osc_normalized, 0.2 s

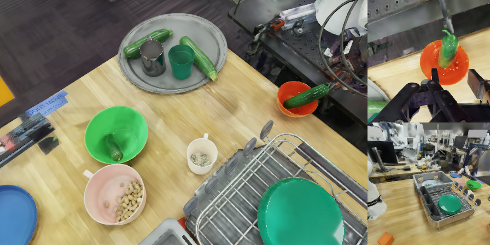R 261 128 166, -6 -23 -97, 32 92 -24, 46. Camera 746 182 626, -28 -35 -90, -78 62 0

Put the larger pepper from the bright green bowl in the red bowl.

done
